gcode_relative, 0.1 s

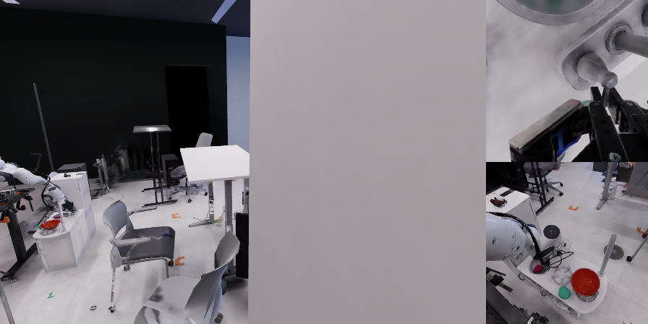R 717 146 63, 27 30 -91, 42 82 39, 12. Camera 1980 -2633 1281, 22 94 -26, 97 -23 0

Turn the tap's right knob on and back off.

G91 G1 X-1.2 Y-1.9 Z-0.8 A1.0 B1.0 C-3.2 S12.0
